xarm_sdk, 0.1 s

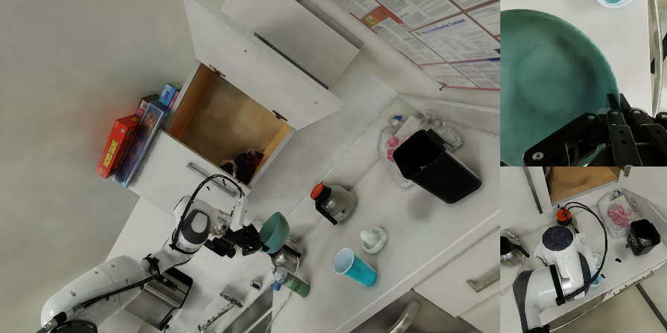R 505 125 341, 13 6 -99, -95 -28 -14, 5. Camera 106 -657 632, 65 75 -9, 37 -43 -82
arm.set_servo_cartesian([505.0, 124.7, 340.8, -171.7, 1.1, -73.4])
arm.set_gripper_position(44)

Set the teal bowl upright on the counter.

arm.set_servo_cartesian([491.0, 132.2, 253.6, -170.9, -0.1, -74.9])
arm.set_gripper_position(1)
